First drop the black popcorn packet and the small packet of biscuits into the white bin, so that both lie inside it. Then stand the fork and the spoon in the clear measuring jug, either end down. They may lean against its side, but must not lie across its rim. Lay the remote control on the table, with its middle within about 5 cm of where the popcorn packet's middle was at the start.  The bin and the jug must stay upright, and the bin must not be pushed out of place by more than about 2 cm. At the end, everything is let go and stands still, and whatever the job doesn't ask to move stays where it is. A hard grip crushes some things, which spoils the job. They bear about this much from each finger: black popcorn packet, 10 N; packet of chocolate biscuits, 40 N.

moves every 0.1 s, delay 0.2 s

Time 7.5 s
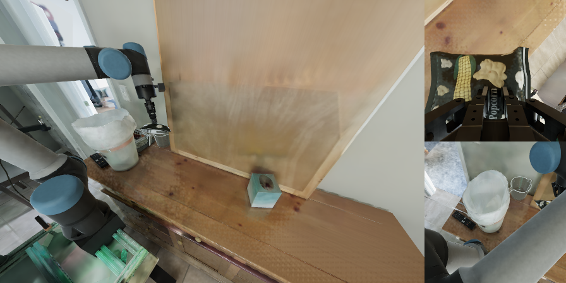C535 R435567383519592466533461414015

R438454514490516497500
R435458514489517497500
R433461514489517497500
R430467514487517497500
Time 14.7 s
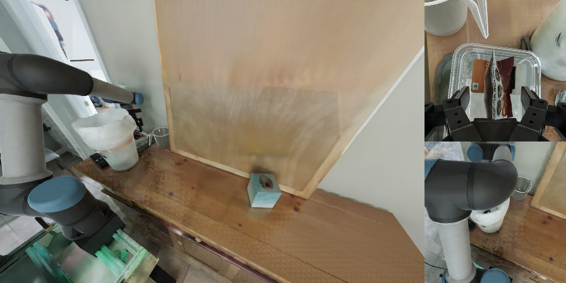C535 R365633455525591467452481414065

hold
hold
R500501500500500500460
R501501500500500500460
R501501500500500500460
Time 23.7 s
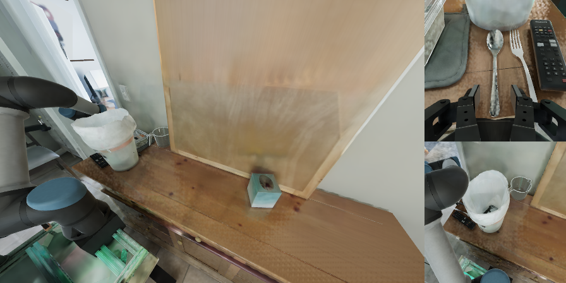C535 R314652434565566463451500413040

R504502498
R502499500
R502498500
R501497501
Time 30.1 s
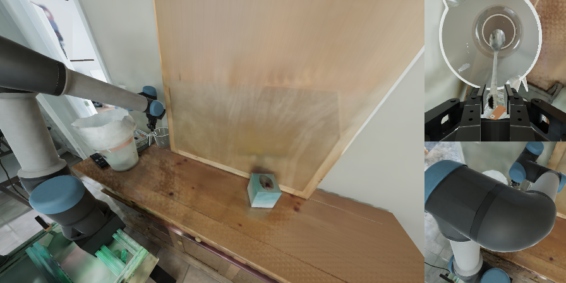C535 R399623454480597514495513401024

R493468502497503493500
R488457502496504490500
R470450507494506485500
R458451511493507483500
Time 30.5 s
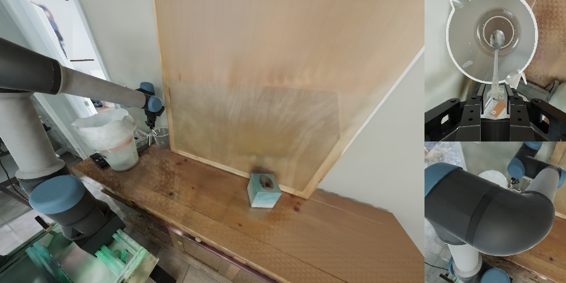C535 R397614454487599511493510401024

R438466515491508482500
R431478515490508482500
R423500507489508482500
R424511499490508483500
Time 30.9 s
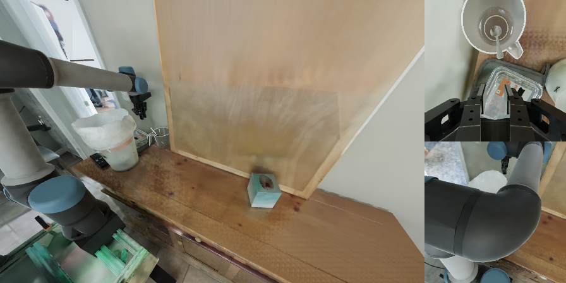C535 R381601458506600503486504401024

R426525488491508483500
R428529484492507484500
R430534478492507484500
R432535476492506484500
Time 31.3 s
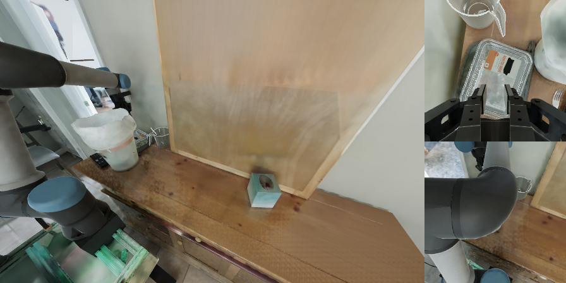C535 R351607456530595488475495403024

R434537474493506483500
R435537473494505483500
R435539473494505482500
R435539472494504481500
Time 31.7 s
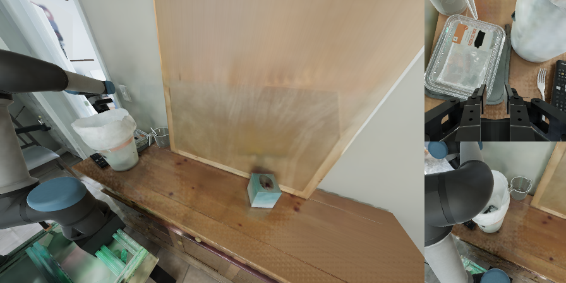C535 R328619446547585477466493406024

R436540473495504480500
R438540472495503479500
R445536476496502481500
R453532479496501482500
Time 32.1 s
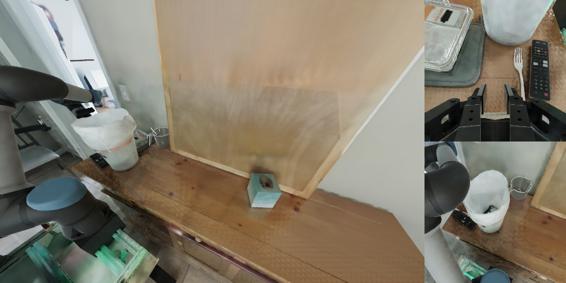C535 R305633436564570469460496408024

R468522486498501488500
R478516490499500491500
R490507495500500497500
R495504498
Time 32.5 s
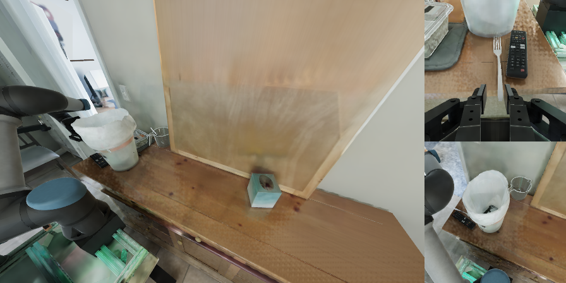C535 R292641430575557465458500409024

hold
hold
hold
R504504497
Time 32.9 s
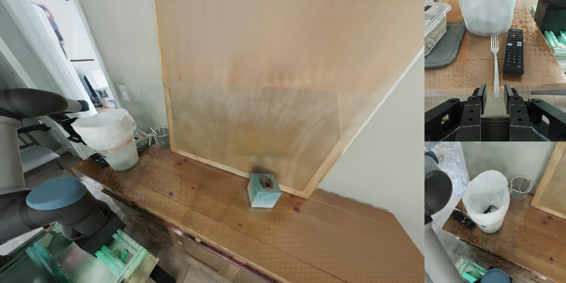C535 R291642430575556466458500409024

R508508495
R517515491
R523520488
R527522486500499500500
R526522487
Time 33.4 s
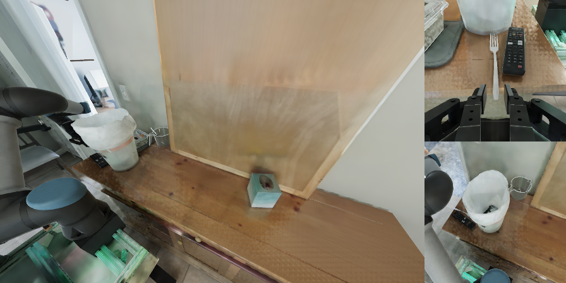C535 R295647427575556465458500409024

R519515491
R514510495
R507504498
R505502499
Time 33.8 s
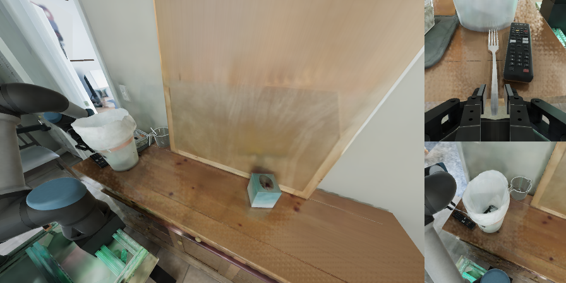C535 R303654423576556466459500409024

R502500499
R502500499
hold
hold
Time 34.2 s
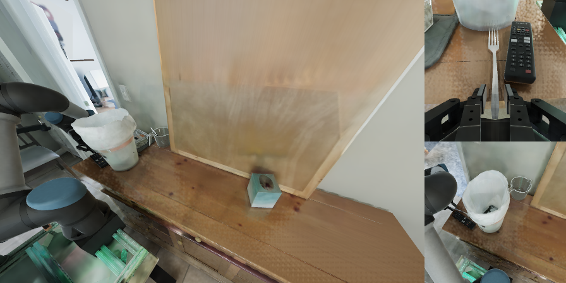C535 R304655423576556466459500409024

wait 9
R502500499500500500476
R503500499500500500476
R503500499500500500477
R502499500500500500490
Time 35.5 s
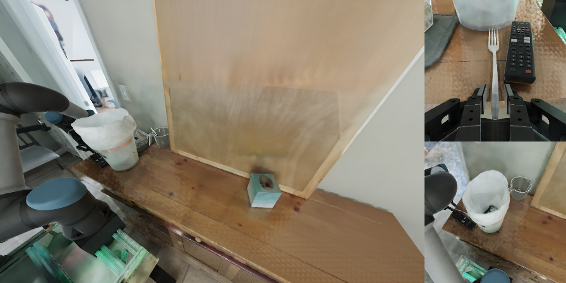C535 R304655423576556466459500409010

R502499500500500500491
R501500499500500499491
hold
hold
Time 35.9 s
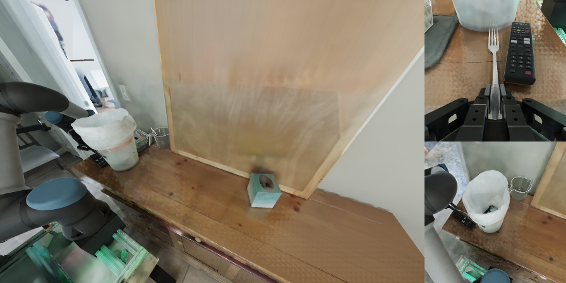C535 R304655423576556466459500409009

hold
hold
R497494502
R494488504500500501491
R491474512500499503491
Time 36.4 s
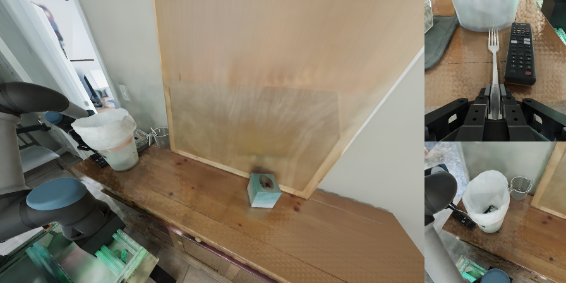C535 R304654423576556466459500409009

R491463517501499505491
R498446528503498509491
R506437533504498513491
R520433537505497516491
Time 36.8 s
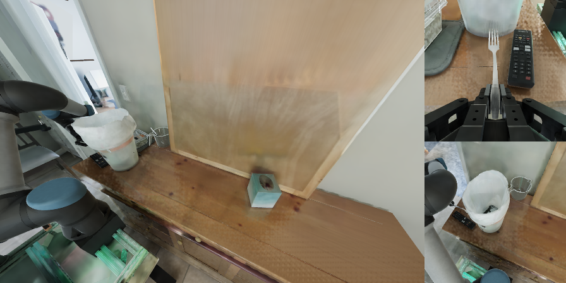C535 R301643428573560468460499408009

R528435535506497518491
R540439532507496518491
R545442528507496517491
R551446525507495515491
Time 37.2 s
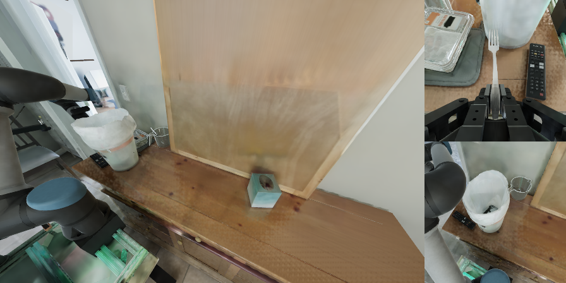C535 R310621441560576474465497407009

R554448522507495515491
R558451520507495514491
R560453518507495513491
R562456515508494512491
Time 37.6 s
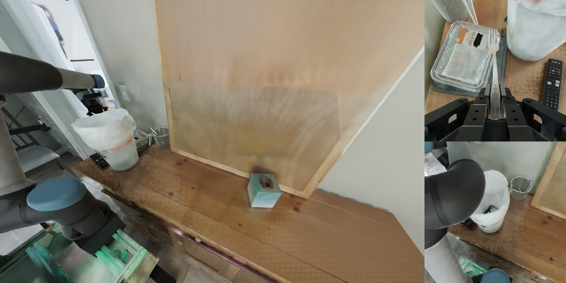C535 R330603449546587484471498404009

R563458513508494512491
R566462509508494512491
R569464507508494512491
R572475503509494513491
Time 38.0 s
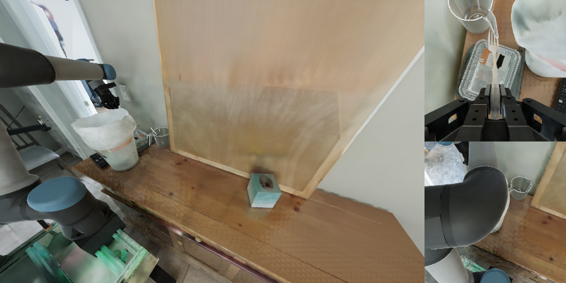C535 R352588455533594495478503402009

R573484503509494514491
R569504501508494515491
R563517500508494516491
R551540499507495516491
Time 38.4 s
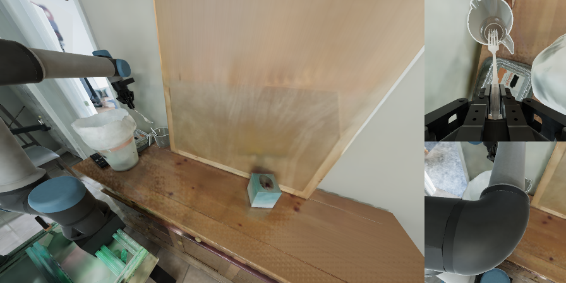C535 R378583456516598507484509402009

R542552499506495516491
R530560498503497511491
R525560497502498506491
R518551497
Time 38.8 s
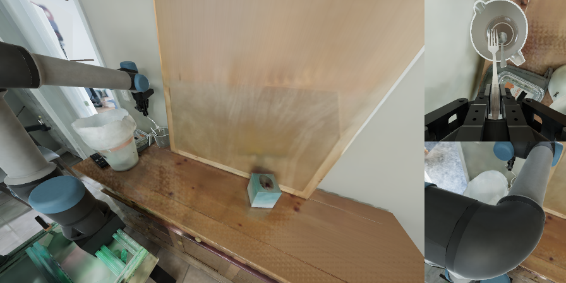C535 R393597456498599514488513402009

R515542497
R510530498
R508525498
R505516499
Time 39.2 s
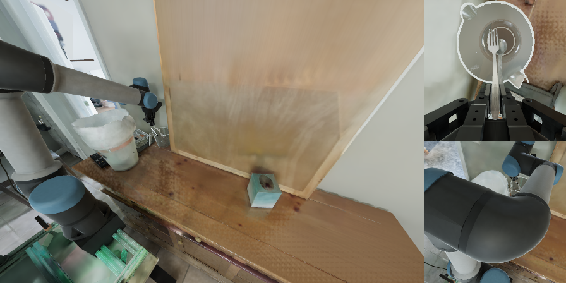C535 R400616455495599515489514402009

R503511499
R501505500
R501503500
hold
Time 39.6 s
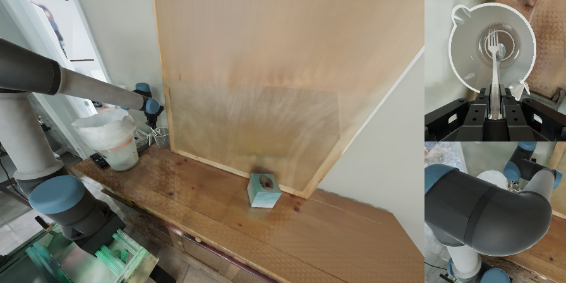C535 R401620455495599515489514402009

hold
hold
R500500500500500500515
R500499500500500500515
R500499500500500500515
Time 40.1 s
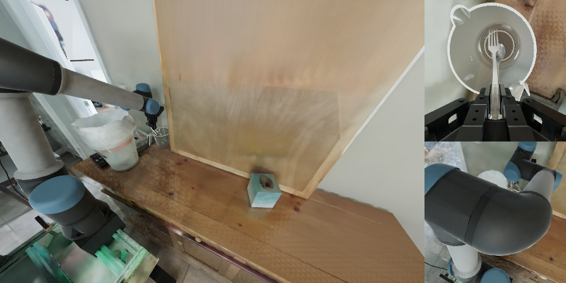C535 R401620455495599515489514402009

R500499500500500500507
hold
hold
hold
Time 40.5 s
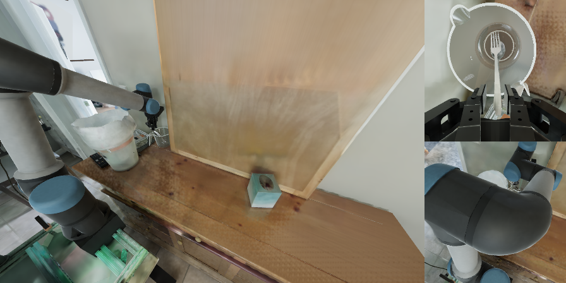C535 R401620454495599515489514402024

R500492501499501499500
R499484501498501497500
R493469501497503494500
R487459501496504491500
R470454505493507488500
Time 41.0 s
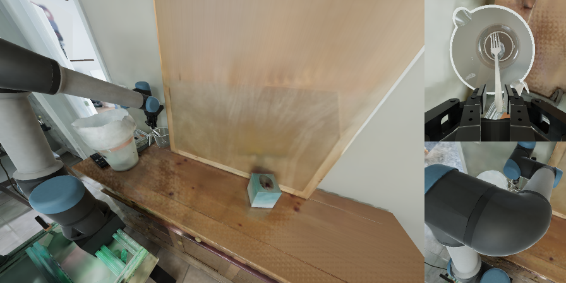C535 R401616455498599512488512401024

R457456509490508486500
R438470512488510485500
R429484513488511485500
R423505504488511485500
